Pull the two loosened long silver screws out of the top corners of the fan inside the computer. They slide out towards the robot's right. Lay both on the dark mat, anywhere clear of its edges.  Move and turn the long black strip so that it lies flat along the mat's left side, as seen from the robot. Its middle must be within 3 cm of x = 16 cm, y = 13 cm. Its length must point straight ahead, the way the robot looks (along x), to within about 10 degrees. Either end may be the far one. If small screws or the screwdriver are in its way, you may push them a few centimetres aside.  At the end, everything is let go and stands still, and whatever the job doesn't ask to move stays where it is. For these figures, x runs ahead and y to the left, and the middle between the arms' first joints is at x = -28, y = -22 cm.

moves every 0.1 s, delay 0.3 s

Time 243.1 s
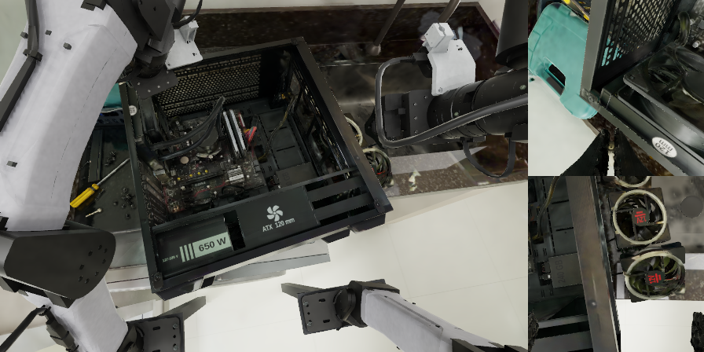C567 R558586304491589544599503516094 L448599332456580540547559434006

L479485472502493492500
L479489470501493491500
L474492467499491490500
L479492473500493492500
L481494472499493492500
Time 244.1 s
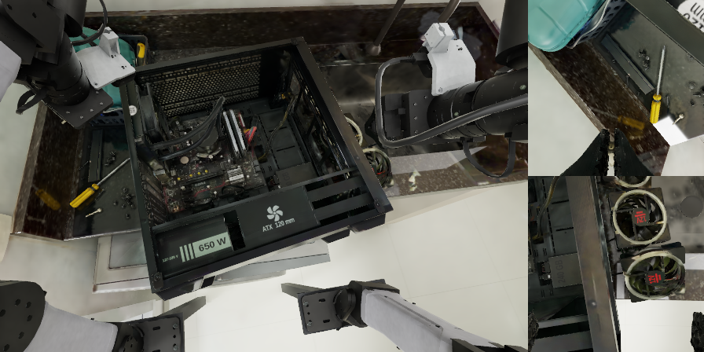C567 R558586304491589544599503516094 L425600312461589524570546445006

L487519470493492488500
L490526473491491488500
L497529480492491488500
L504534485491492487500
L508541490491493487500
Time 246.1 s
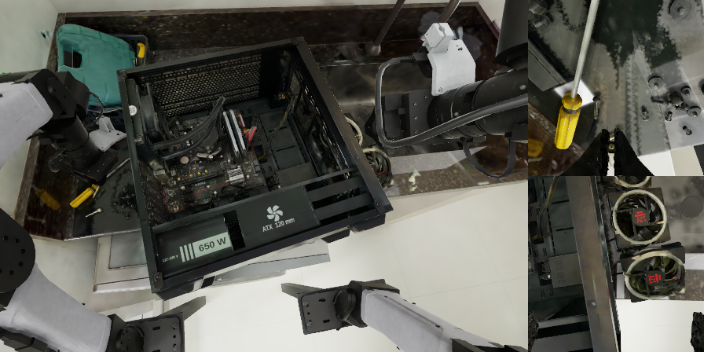C567 R558586304491589544599503516094 L416647296489597480594503467006

L506516499498499496500
L506515498498500496500
L506515497498500496500
L506515496498500496500
L506513497498500496500
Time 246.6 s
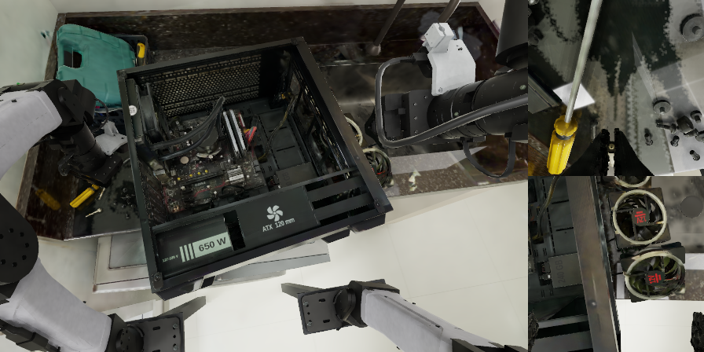C567 R558586304491589544599503516094 L416653297490598481595504468006

L506510497498500496500
L506507497498500496500
L506506496497500496500
L506506496497500496500
L506506496497500496500
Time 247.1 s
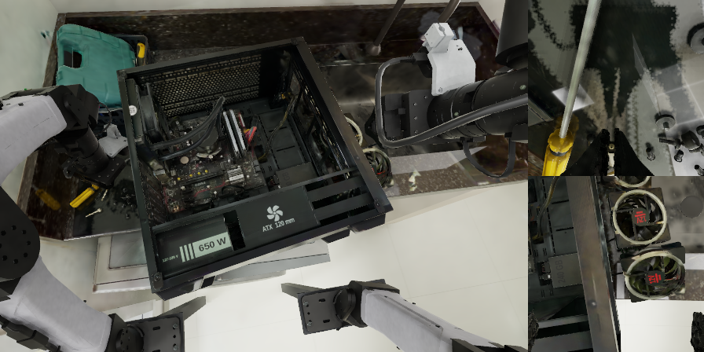C567 R558586304491589544599503516094 L416655297490598481595504468006

L505505496498500496500
L504502497498500497500
L503500497
L501500497
L501499497
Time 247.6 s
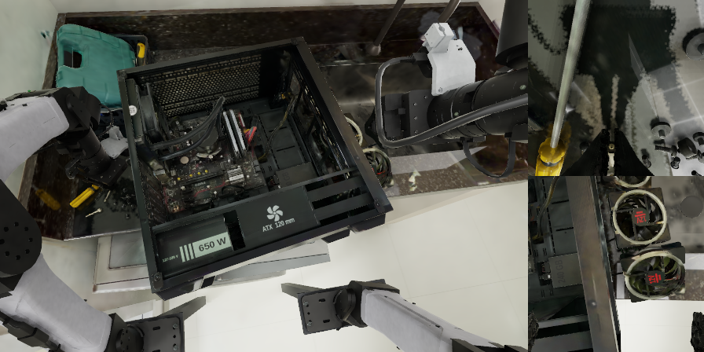C567 R558586304491589544599503516094 L417657297492598480595501468006

L501499497
L501499497
L500499498
hold
hold
hold
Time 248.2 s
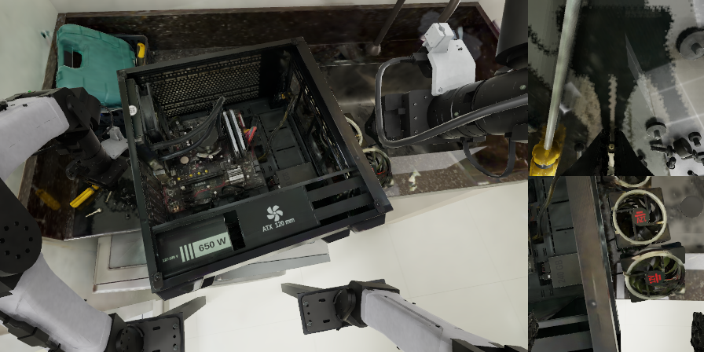C567 R558586304491589544599503516094 L417657296493598479595500468006

hold
L499499501
L499499502
L499499502
L499499502
L499499502
hold
L499499502
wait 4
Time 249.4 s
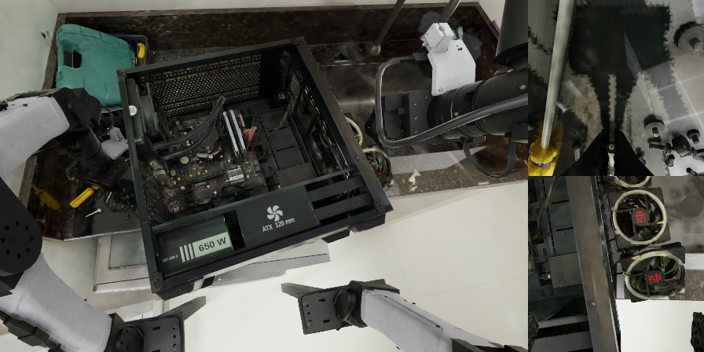C567 R558586304491589544599503516094 L418657296494597478595499468006

hold
L500500500500500500514
L500500500500500500513
L500500500500500500508
hold
hold
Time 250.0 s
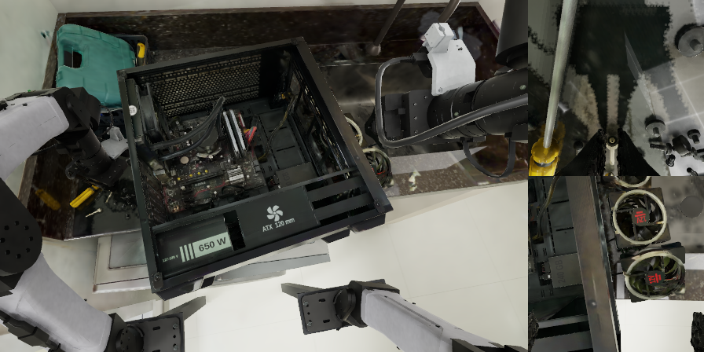C567 R558586304491589544599503516094 L418657296494597479595499468014

hold
L500489500
L500477500
L499458500503499500500
L500443499506498499500
L499443499512494498500
L500445501519492497500
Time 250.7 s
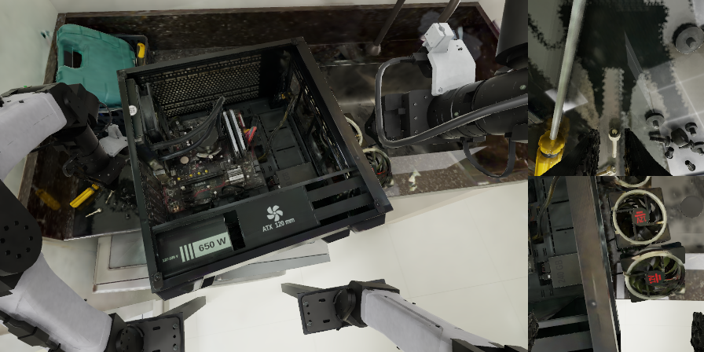C567 R558586304491589544599503516094 L417654297494597479595499468018

L501455502522490496500
L502464504523489495500
L503472507524488494500
L502474513526487495500
L501472517528487495500
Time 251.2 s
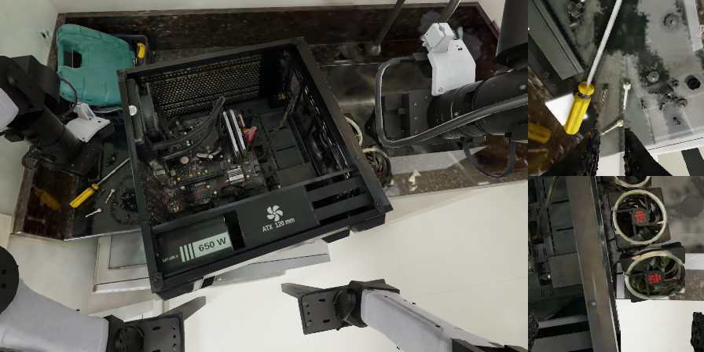C567 R558586304491589544599503516094 L415637297496600493597502475018

L500469519530487495500
L500470520528488496500
L500473519526489497500
L501480518520493498500
L502486516515495498500
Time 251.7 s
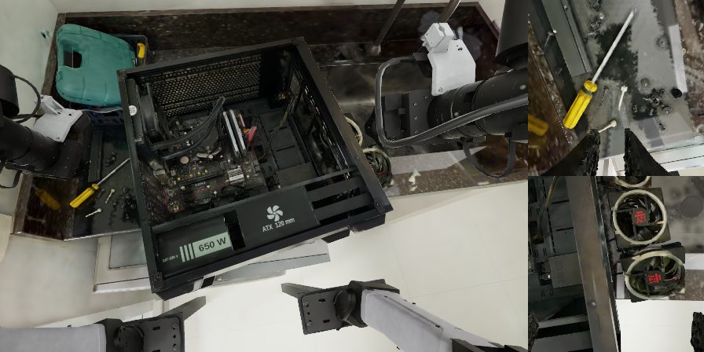C567 R558586304491589544599503516094 L414628297501599515599501489018

L501489514512497499500
L501490512511497499500
L501490511510498500500
L501490510510498500500
L501490509509498500500
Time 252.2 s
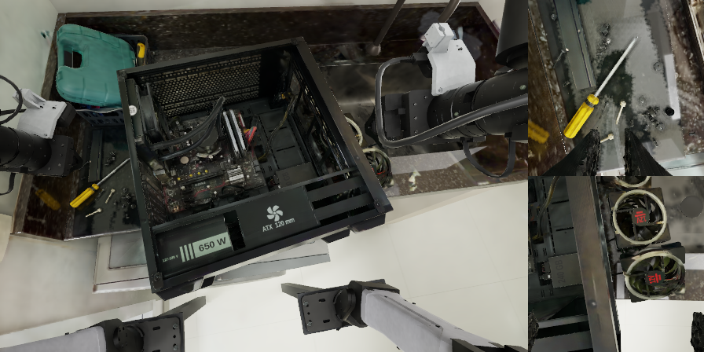C567 R558586304491589544599503516094 L414625299502596527600500495018

L500491508507499500500
L499495506504499501500
L499499504
hold
hold
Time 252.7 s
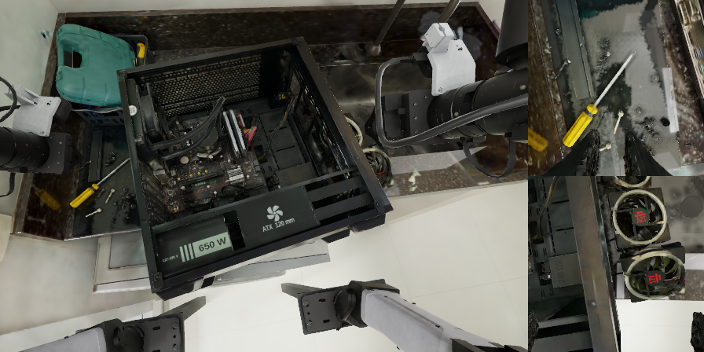C567 R558586304491589544599503516094 L415622301502594534600499497018

L500502499
L500502499
L500502499
hold
L500502499
L499501499
L499501499
L499501499
hold
L499501499
L499501499
L499501499
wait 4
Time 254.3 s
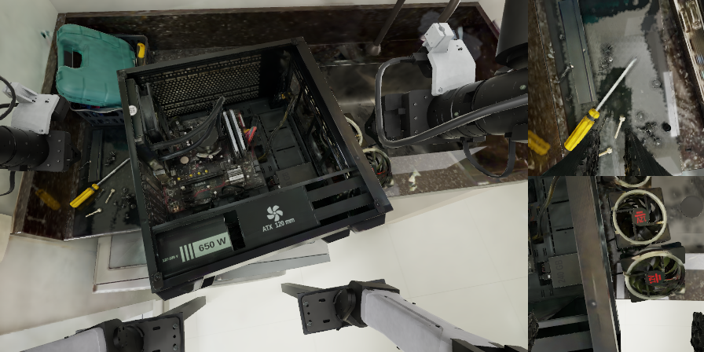C567 R558586304491589544599503516094 L414622302501593536600500498018

hold
hold
hold
hold
hold
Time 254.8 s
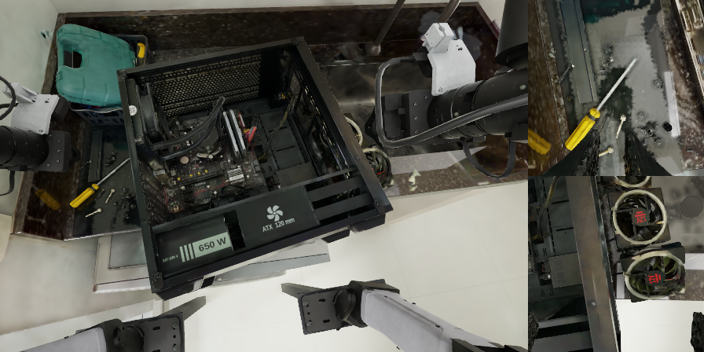C567 R558586304491589544599503516094 L414622302500593536600500498018

hold
hold
hold
hold
hold
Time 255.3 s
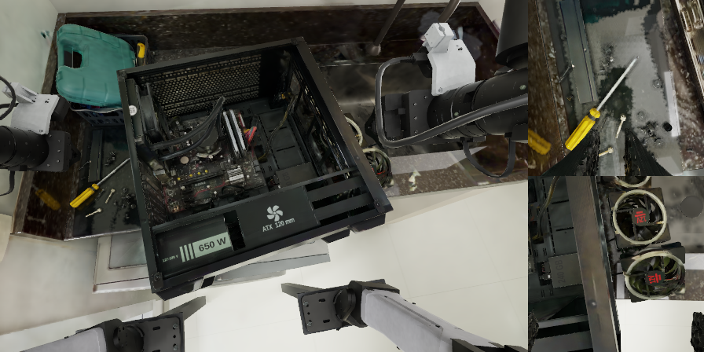C567 R558586304491589544599503516094 L414622302500593536600500498018

done
